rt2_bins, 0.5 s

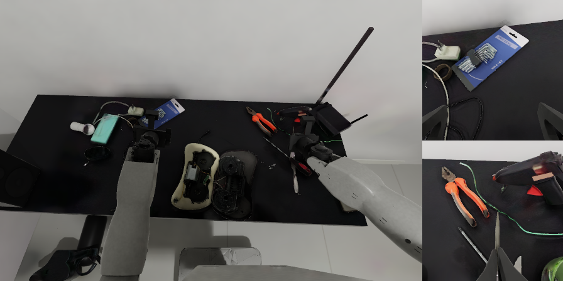R 578 -281 154, 76 1 -65, 0 -100 -2, 2. L 596 283 174, 79 7 -61, -3 -99 -16, 89. Base. Camera 161 61 893, 47 0 -88, 0 -100 0

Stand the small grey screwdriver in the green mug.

0 127 63 150 128 60 180 255 128 128 128 128 128 128 2 128 128 128
